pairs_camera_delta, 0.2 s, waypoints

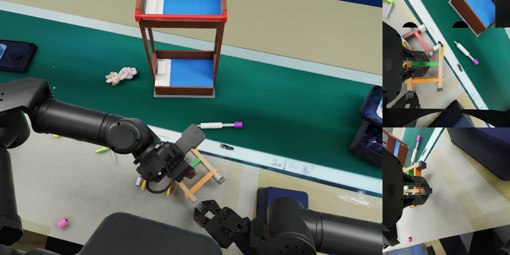R 34 247 780, -34 -1 94, -75 61 -26, 22. L -10 132 824, 20 23 95, 66 69 -30, 14. Camera 881, 0 -39 -92

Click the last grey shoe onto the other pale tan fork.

R: position x=-2 y=-2 z=-1 rotation rx=+0.0 ry=-0.1 rz=+0.2 grip=-22 | L: position x=+0 y=+0 z=+0 rotation rx=-0.1 ry=+0.1 rz=+0.0 grip=-14
